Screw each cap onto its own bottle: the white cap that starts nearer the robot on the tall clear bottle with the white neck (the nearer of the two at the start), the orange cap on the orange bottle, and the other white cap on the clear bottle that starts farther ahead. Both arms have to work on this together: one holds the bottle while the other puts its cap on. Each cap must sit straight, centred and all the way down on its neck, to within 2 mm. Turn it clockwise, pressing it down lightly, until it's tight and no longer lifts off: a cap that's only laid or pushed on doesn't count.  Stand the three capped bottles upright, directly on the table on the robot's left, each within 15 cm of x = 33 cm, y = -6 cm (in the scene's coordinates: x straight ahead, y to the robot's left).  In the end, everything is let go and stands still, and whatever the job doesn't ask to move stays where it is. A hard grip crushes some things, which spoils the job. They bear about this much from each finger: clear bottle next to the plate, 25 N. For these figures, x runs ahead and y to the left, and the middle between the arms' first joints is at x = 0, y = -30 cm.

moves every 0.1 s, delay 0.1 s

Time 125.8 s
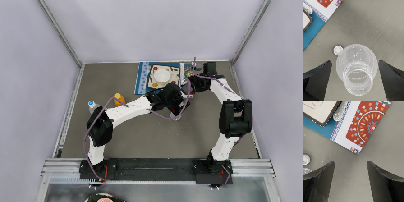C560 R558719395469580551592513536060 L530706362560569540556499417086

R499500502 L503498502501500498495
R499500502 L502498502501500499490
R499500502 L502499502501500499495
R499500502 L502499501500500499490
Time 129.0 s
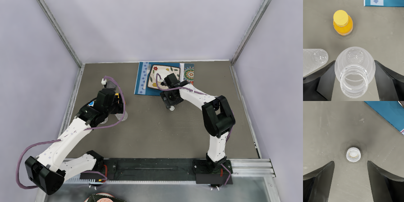C560 R523731375480594529587503549060 L446696357508567574600497492066

R506498503501502497500 L497529500500502502500
R506498502501502497500 L498522501
R506498502501502497500 L497515501
R505498502501502497500 L497509500
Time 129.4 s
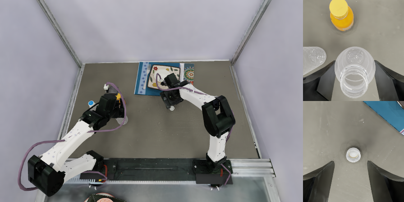C560 R523731375480593530587503549060 L446704357508568573600497491066

R506498502501502497500 L496505500
R505498502501501497500 L496505498
R506498502501501497500 L495507497499501503500
R505498502501501497500 L495507496499501503500
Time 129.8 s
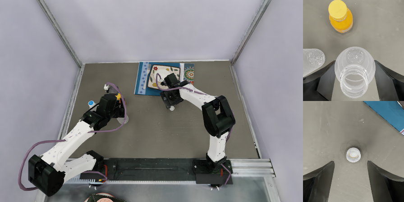C560 R523731375480593530587503548060 L447704357509566574600497491066

R505498502501501497500 L495507496499501503500
R505498502501502497500 L494507496499501503500
R505498502501502497500 L494508496499501503500
R505498502501501497500 L494508496498501503500
R506498502501501497500 L494508496498501503500
R506498502501501497500 L494508496498501503500
R506498502501502497500 L494507496498501503500
R505498502501501497500 L494508496498501503500
R505498501501501497500 L494508496498501503500
R505498502501501497500 L494508496498501503500
R505498502501501497500 L494507496498501503500
R505498502501502497500 L494507496498501503500
R505498502501501497500 L495507496498501503500
R505498502501501497500 L496507495498501502500
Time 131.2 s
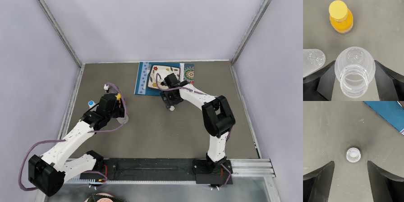C560 R523731375480593530587503548060 L446704358509566574600497491066

R506498502501501497500 L496507495498501502500
R505498502501501497500 L496507495498501502500
R505498502501501497500 L495507496498501502500
R505498502501501497500 L495507496498501502500
R505498502501502497500 L495507496499501502500
R505498502501502497500 L496507495499501502500
R505498501501501497500 L496506496
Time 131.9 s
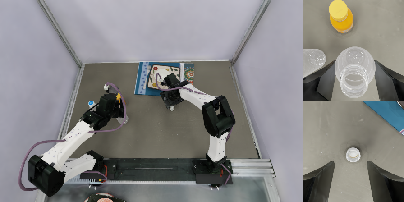C560 R523731375481593530588503548060 L446705357509567574599497490066

R505498501501501497500 L497504496
R504498501 L497503497
R504498501 L497503497
R504498501 L498503499
R504498501 L500503501
R504498501 L500503501499501502522
R504498501 L499504501499501502522
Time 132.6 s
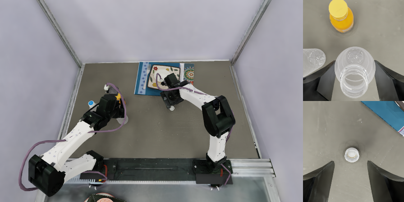C560 R524731376482594530588501548060 L446705357509567574599497490067

R503498501 L499503500499501502518
R502498500
R501498500
R501498499
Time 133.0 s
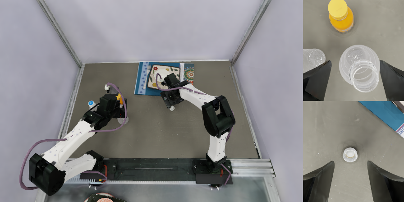C560 R524731376483594531588500547060 L446706358509567573600498490087

R501498499
R500502499 L498492492
R500506498 L498484485
R500513498 L496466468
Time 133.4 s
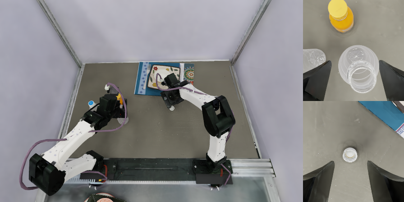C560 R524731376483594531588500547060 L446706357509568573599498490087

R500519497 L494449455
R499523497 L507447452495497485495
R498523499 L518457453488495469495
R497517501 L531474464479495456490
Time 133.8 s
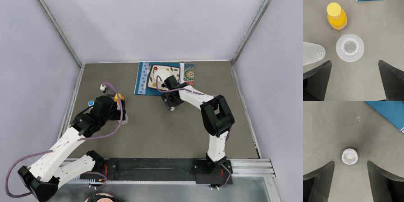C560 R525735375484594530588500547060 L449689348517563576599491485084

R497513502 L543483471474498447490
R497508502 L548478486476503442490
R497505501 L552468496480508438490
R498504500 L551457509487512436490
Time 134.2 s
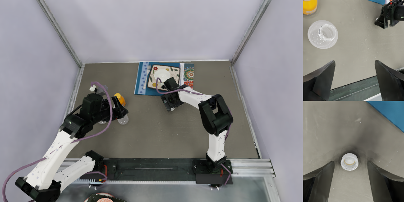C560 R525739375484594530588500547060 L457682343542561567584447496072

R498504499 L548454516491516436493
R499504498 L540451514491519439500
R499504498 L532448509491521443500
R499504498 L522449498491522452500
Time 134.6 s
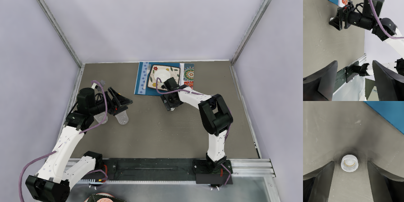C560 R525739376484594531588500547060 L467674350574535557542409501064

R499503498 L514454490491522461500
R499503498 L507462484493519471500
R499503498 L504473483494517479500
R499503499 L502485486495512487500
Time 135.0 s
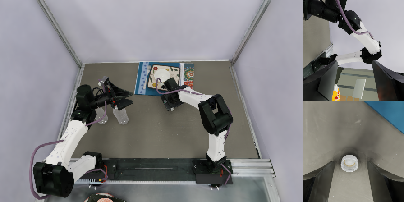C560 R525739375484594531588500547060 L471664352590509543507400505064

R499503498 L501492489496508493500
R499502498 L500497493496505496500
R499501499 L499501495496503498500
L499503496496502499500
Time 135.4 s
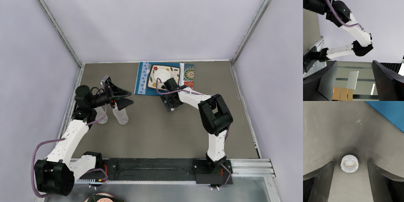C560 R525740375484594531588500547060 L472660349593502536500400506064

L499504497496502499500
L499504498496501499500
L499505498496501499500
L499505498496501499500
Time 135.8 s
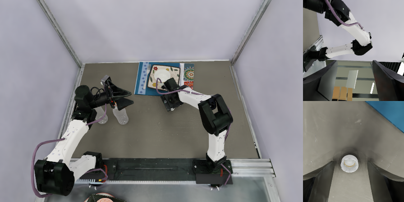C560 R525740375484594531588500547060 L472660349593502536499400506064

L499505498496501500500
L499506498496501500500
L499506498496501500500
L499506498496501500500
L499506498496501500500
L499506498496501500500
L499506498496501500500
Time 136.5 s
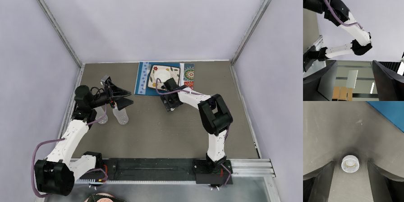C560 R524740375484594531588500547060 L472660349593501536499400506064

L499506498496501500500
L500505499497500500500
L500502499
hold
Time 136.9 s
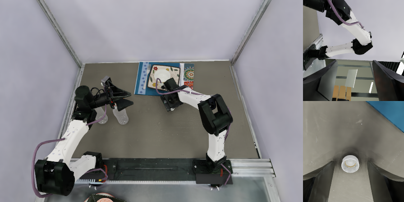C560 R524740375484594531588500547060 L472661349594502535499400508064

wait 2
R500500500500500500494
R500500500500500500494
R500501500500500500488
R500500500500500500488
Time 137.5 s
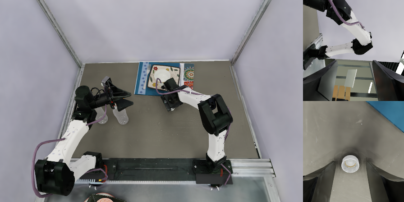C560 R524740375484594531588500547054 L472661349594503535499400509064

R500500500500500500488
R500500499500500500488
R500500499500500500488
R500500499500500500488
